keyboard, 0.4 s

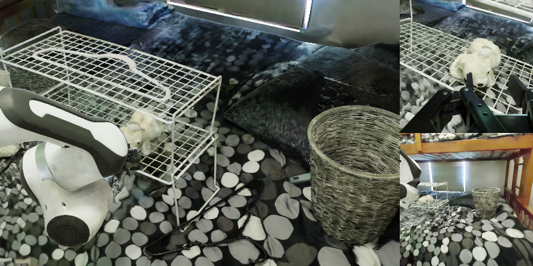R -192 686 807, 5 29 96, 99 -10 -3, 49. Camera 968, 0 62 79, 100 0 0

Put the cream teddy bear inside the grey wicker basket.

> a1 f11 w13 i5 e5 j1 x1
